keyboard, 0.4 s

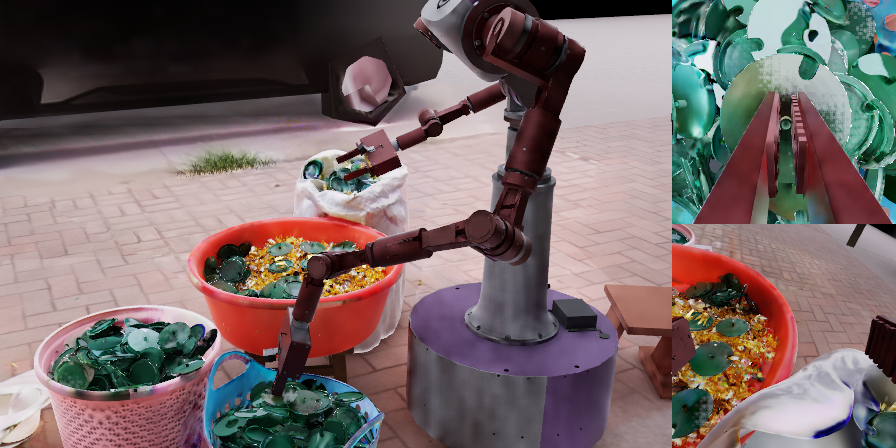R 26 646 2262, -91 39 -10, -22 -28 94, 92. L -126 910 1452, -31 95 -3, -10 0 100, 5. Camera 1284, 0 34 94, 100 0 0

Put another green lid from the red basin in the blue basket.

L> f3 z35
